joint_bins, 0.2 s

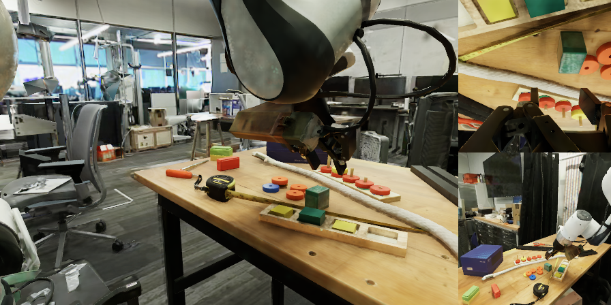R joints 21 -1 -37 -145 -102 186 89, 516 -26 85, 57 -5 -82, 3 100 -5, 45. Camera 58 -288 220, 64 74 -21, 75 -66 -1

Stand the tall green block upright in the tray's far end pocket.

128 129 128 130 120 129 137 138
